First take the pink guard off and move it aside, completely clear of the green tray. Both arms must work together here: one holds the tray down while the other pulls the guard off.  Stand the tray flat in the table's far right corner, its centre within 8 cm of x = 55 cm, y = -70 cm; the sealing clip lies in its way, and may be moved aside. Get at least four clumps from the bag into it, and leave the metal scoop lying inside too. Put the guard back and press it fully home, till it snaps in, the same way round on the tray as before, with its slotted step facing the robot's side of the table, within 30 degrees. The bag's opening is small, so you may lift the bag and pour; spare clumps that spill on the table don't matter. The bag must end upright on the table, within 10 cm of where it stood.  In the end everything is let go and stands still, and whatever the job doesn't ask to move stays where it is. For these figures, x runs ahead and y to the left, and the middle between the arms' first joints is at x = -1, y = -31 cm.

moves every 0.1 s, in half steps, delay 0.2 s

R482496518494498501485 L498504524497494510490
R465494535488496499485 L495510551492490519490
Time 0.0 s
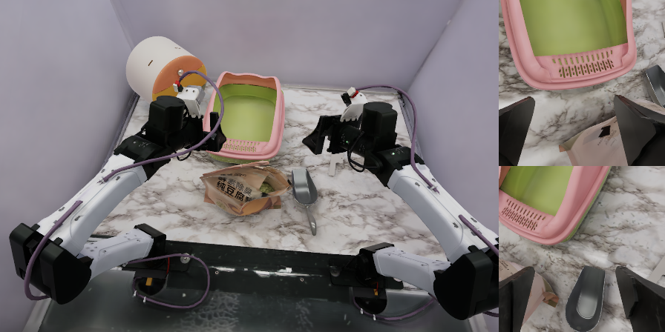C558 R548655368458541581590526534090 L474653369541548577591477466090

R432490566480496500460 L490516593487480535476
R403474587480494502470 L483510626488476545483
R388470596480498502460 L475504643491472553480
R390478596480502502471 L467506646489470557491
R400486589480508502460 L462510634489470559493
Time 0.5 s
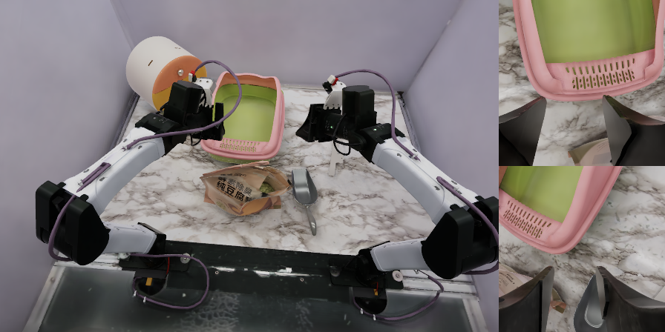C558 R535656380454552572589529535041 L475660386524563574597491476062

R405490583480510502475 L459510622487470557500
R413494576482514504490 L457508596489474551500
R412494572484514503500 L457504580490476545500
R422506569486518503500 L456498550493482537500
R426512573486518503500 L463494533495486529500
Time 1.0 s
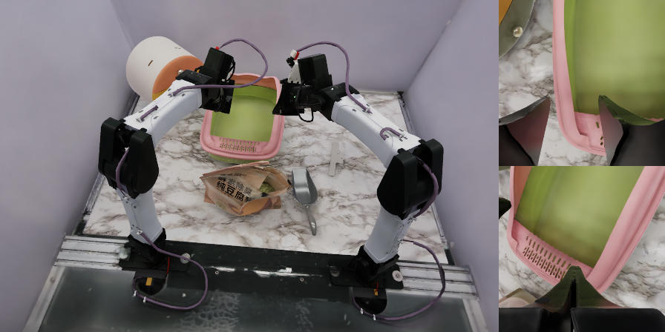C558 R515656399456560566590534529000 L473665411493572569598519491056

R438530574488520501500 L467490515498492520500
R447542577490522499500 L474484506499494514500
R462550566492522499500 L478484504501496510500
R469550557494522499500 L482484504503496508500
R481536538496518498500 L485484507503496506500
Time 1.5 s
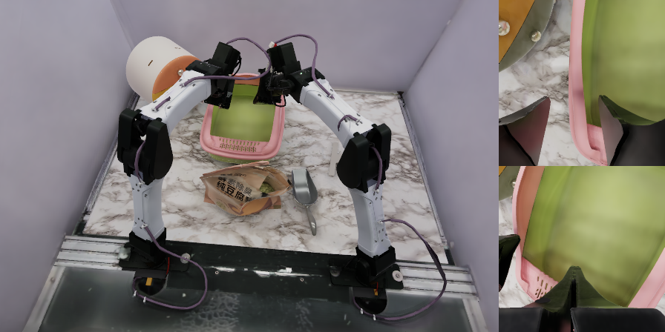C558 R502664416462565566592536518000 L471666414483573566596528494056

R487518529498514500500 L485484507503498506500
R491498515500510500500 L489486507503498506500
R493486507504506502500 L492492505
R494482501504504502500
R494484499
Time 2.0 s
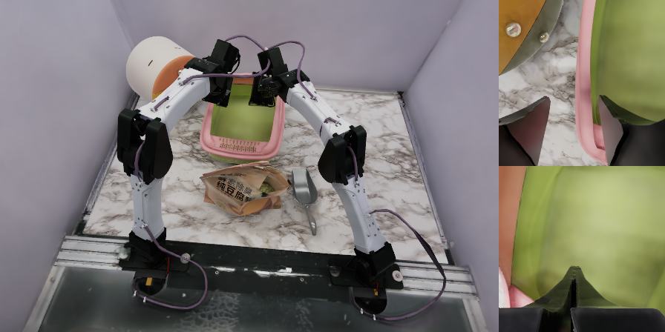C558 R500672421467568566593536510000 L469664415480572567595530496056

R494480501
R494478501
R494480501
R492480499
R494480501
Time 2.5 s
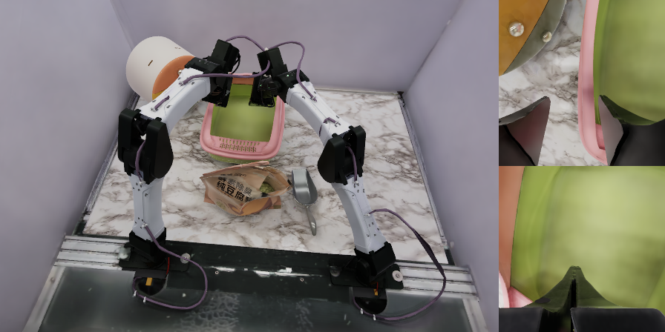C558 R500673421468568566593535509000 L468665415479572567595531496056

R496480502
R500480504
R500480504
R500480504
R491504511 L501518506
R484528518 L499538512
R478556522 L500558518
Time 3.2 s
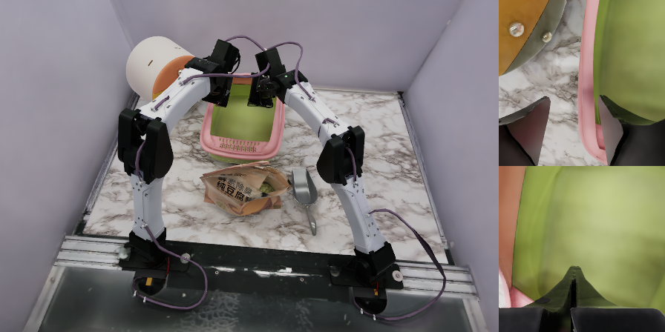C558 R499672421468568566593535509000 L468665415479572567595531496056

R474590522 L498580520
R474626520 L494590523498498498500
R481628512491498495500 L496568518
R482642506489498493500 L496556518
R484648499489500493500 L500548518
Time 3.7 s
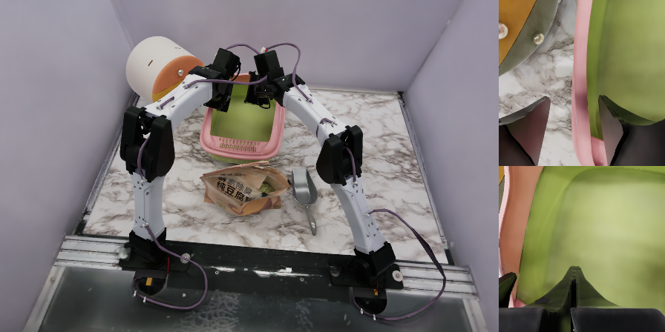C558 R496676425466562571592538511000 L468675418478572566595532496056

R486644497489500493500 L499548516
R481644494489500495500 L497552512
R481640492491500495500 L497552508
R485630489491500495500 L496540504
R487622489491500495500 L498530502
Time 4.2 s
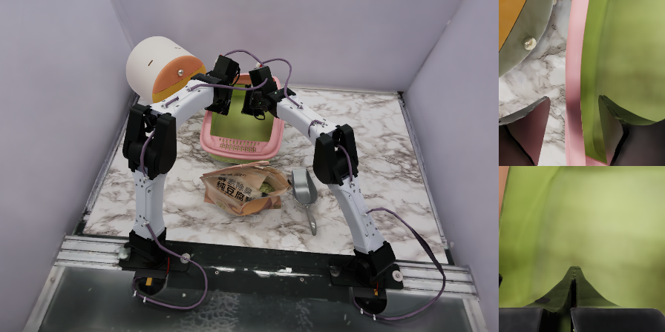C558 R493691425467563570592537510000 L468681421478571567595531497056

R489610489491500495500 L498524500
R493604489491500495500 L498522498
R499594486489500493500 L498524496
R503588486489500493500 L498520496
R505582486487500493500 L500512498
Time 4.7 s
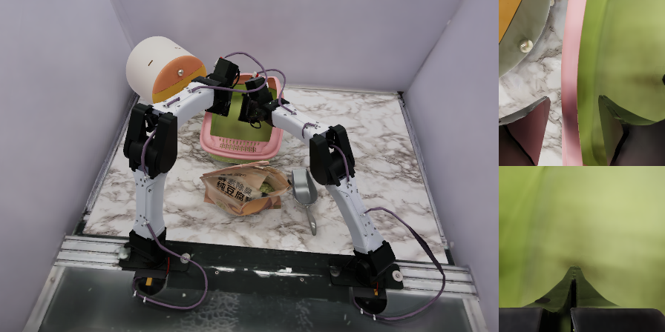C558 R490697426466562571592538511000 L468683421479571567595531497056

R505582486487498491500 L502504502
R507582483487498491500 L502502500500502500460
R507582483487498491500 L500502500500500500460
R507574483487498491500 L500502498498500502460
R505554488489500493500 L502500498498500500481
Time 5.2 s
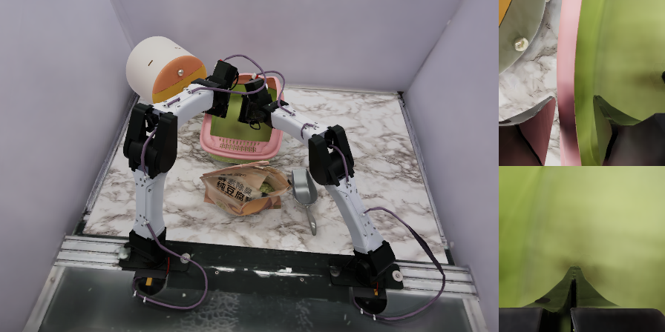C558 R490700425466563570592538510000 L467684421480571567595530497018

R501522492 L504502496498502500488
R501520492 L506502495498502500491
R503520492 L506502495498502500491
R503520492 L504502496498500500491
R501520492 L504494496
R503518492 L504488496498500502491
R503518492 L506480495498500504491
R505518489496498496500 L507474493
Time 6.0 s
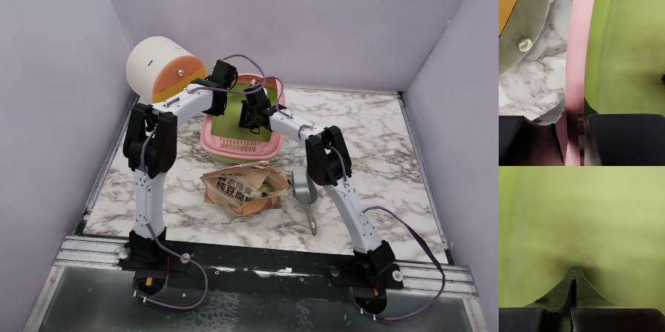C558 R490704425467564569593537510000 L467684422479571567595531497010

R505518491 L507468493499502506491
R505518491496498496500 L509462493
R505518491 L511458491
R505518491 L511454491
R505518491 L511452491
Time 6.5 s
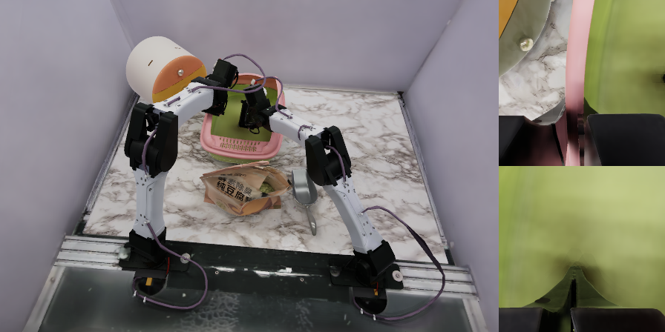C558 R490704425467564569593537510000 L466684422477572566595532497009

R505518491 L511456491
R507518493 L513462493
R509518493 L514464495
R509518493 L514466495
R509518493 L514466495
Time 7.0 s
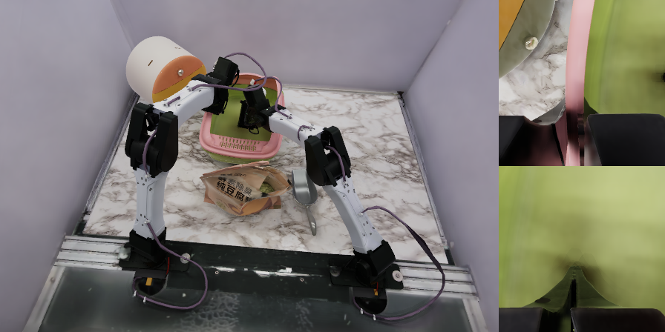C558 R490704425467564569593537510000 L466682421476572565594534497009

R509518493 L514468495
R510516495 L512472497
R512516495 L512476497
R512516495 L510480499504502496490
R512518495496500496500 L510484499506502495490
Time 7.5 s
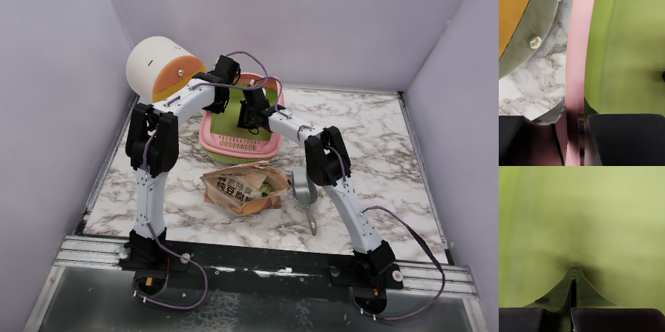C558 R489704424467564569592537510000 L466680421475572565593536497010

R512516495 L510484499506502495490
R512516495 L508486499506502495490
R512518495 L508486501504502498490
R512516495 L506488501
R512518495 L504492502
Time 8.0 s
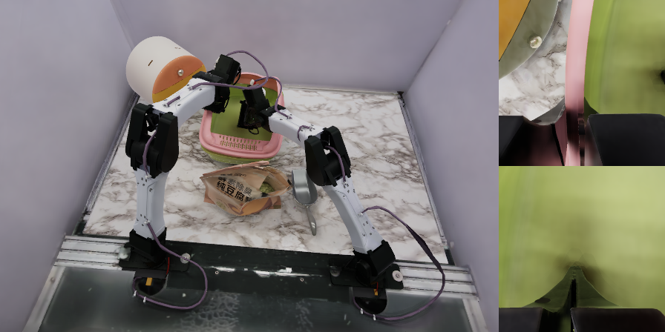C558 R489704424467564569592537510000 L467679420475571565594535497010

R512516495 L502496502
R512518495 L502498504
R512516495 L502498504
R512516495
R512518495496500496500
R512518495496500496500
R512516495
R512518495
R512516495
R512516495
R512516495
R508516497 L502494502
R502514498 L504486502
R500514500 L504484502502500502490
R500514500 L504478500
R502514498 L506474499
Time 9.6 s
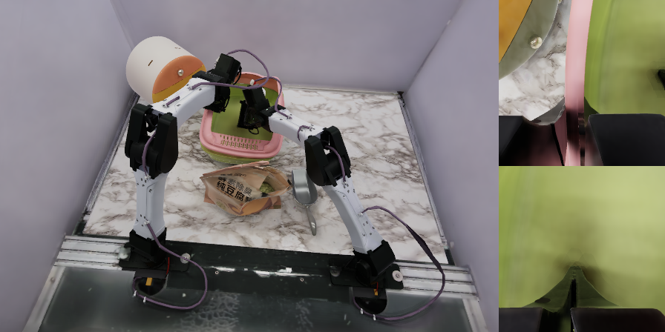C558 R489704425467564569592537510000 L467678420476571566594535497010

R504514496 L504474500
R504514496 L502476500
R504514496 L500482502
R504514496 L498486502
R504514496 L498486502
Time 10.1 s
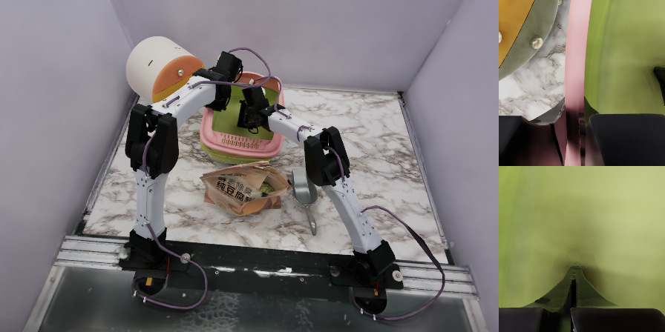C558 R489704425467564569592537510000 L468676420476571566593535496011

R504514496 L498488502
R504514496 L498488502
R504514496 L498490502
R504514496 L498494502
R504514496 L490504503
R502514496 L476516504499492506490
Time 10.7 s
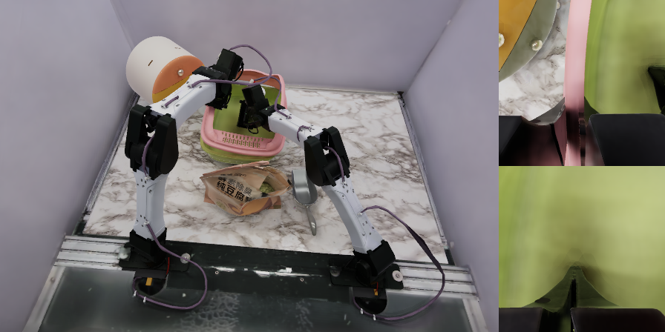C558 R489704425467564569592537510000 L472672419480571568594533493011

R502514496 L470516505499490508490
R502514496 L474516504499492508490
R502514496 L476516504499492506490
R504514496 L478516504499494506490
R504514496 L484518501496496504490
